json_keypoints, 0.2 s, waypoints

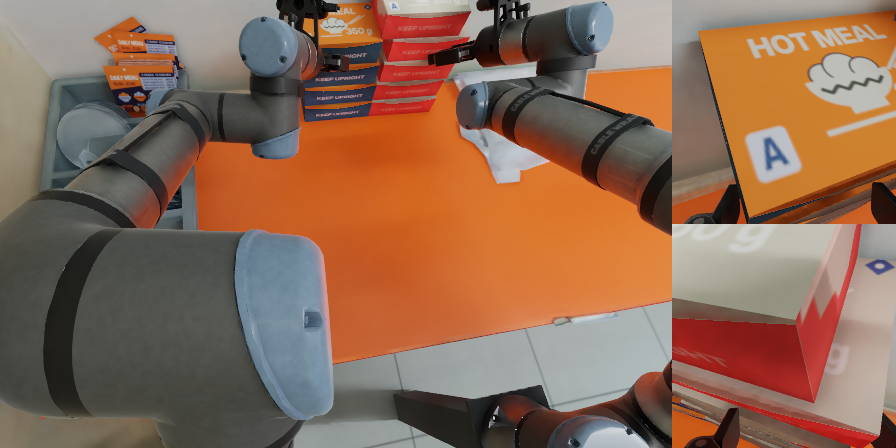R 789 -324 185, 61 35 -71, 36 -92 -15, 86. L 790 -38 185, 61 -36 -71, -37 -92 15, 88. Camera 187 83 770, 36 -15 -92, -17 -98 9
{"right": {"points": [715.8, -365.6, 269.9, 770.2, -274.8, 192.5, 807.9, -372.3, 176.8]}, "left": {"points": [716.4, 5.4, 269.7, 769.9, -87.0, 193.0, 809.3, 11.7, 176.9]}}

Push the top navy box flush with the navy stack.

{"right": {"points": [715.3, -358.0, 269.7, 769.7, -266.9, 192.3, 807.6, -365.3, 176.6]}, "left": {"points": [716.3, -0.8, 269.6, 769.8, -93.2, 192.8, 809.1, 5.7, 176.7]}}
